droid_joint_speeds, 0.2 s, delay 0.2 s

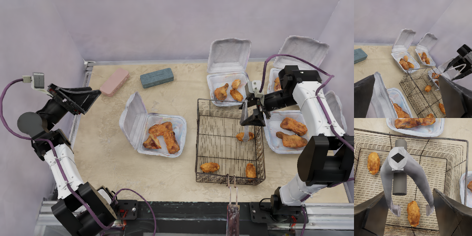R joints -1 93 84 -82 -61 -96, 289 -176 228, -2 87 -49, 100 5 5, 60. L joints 39 61 43 46 74 -63, 292 316 377, 80 -59 13, -54 -62 57, 87. Camera -157 3 986, 50 6 -87, 3 -100 -5

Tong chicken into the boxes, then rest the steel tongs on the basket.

[-0.01, 0.01, -0.13, 0.12, 0.00, -0.01, 0.36, 0.00, 0.00, 0.00, 0.00, 0.00, 0.00, 0.00]
